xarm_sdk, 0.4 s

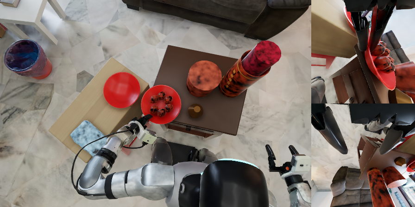R 172 -276 882, 88 18 -43, -19 98 1, 78. L 206 214 789, 63 -36 -69, 60 -34 72, 7. Camera 55 148 1609, 26 6 -96, 20 -98 -1
right.set_servo_cartesian([171.9, -276.5, 882.2, 179.2, 64.3, -169.6])
right.set_gripper_position(845)
left.set_servo_cartesian([205.7, 214.0, 788.9, 133.7, 0.1, 60.3])
left.set_gripper_position(71)

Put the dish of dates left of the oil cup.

right.set_servo_cartesian([172.0, -276.4, 882.3, 179.2, 64.2, -169.5])
right.set_gripper_position(850)
left.set_servo_cartesian([205.5, 214.1, 781.1, 133.8, 0.0, 60.2])
left.set_gripper_position(0)
